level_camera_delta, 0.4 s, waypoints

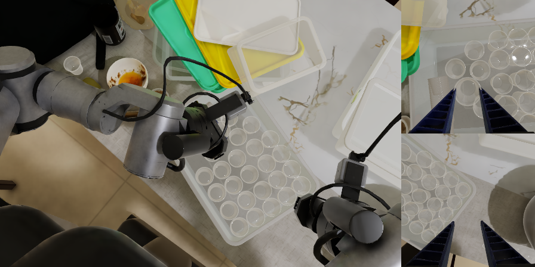R 230 670 1, 8 97 25, 94 0 -33, 46. L 45 737 179, 45 86 25, 48 0 -88, 40. Camera 821, 0 97 23, 100 0 0

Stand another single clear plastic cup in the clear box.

R500500500500500500501 L498523500500500500498
